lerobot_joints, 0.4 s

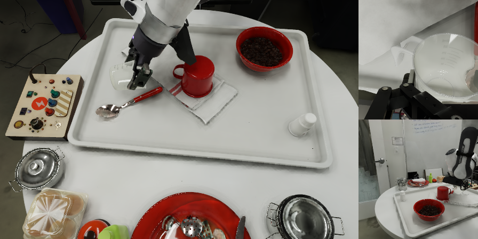R joints 40 44 -45 -128 -9 165 95, 559 -140 53, 9 -51 -85, 98 18 0, 76. Camera 952 -8 557, -45 1 -89, 1 100 0
{"j1.pos": 40.1, "j2.pos": 44.0, "j3.pos": -44.5, "j4.pos": -127.7, "j5.pos": -9.2, "j6.pos": 164.9, "j7.pos": 94.7, "grip.pos": 90}

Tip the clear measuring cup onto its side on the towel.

{"j1.pos": 29.8, "j2.pos": 38.3, "j3.pos": -36.6, "j4.pos": -127.1, "j5.pos": -7.3, "j6.pos": 163.7, "j7.pos": 87.7, "grip.pos": 100}
